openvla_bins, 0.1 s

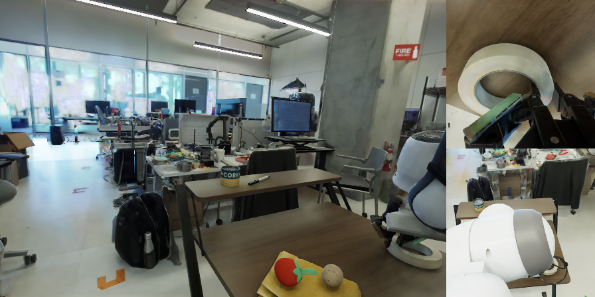R 482 270 616, 14 86 49, -92 -7 39, 22. Camera 371, 5 -98 -17

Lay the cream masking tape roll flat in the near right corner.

128 128 128 128 128 128 130
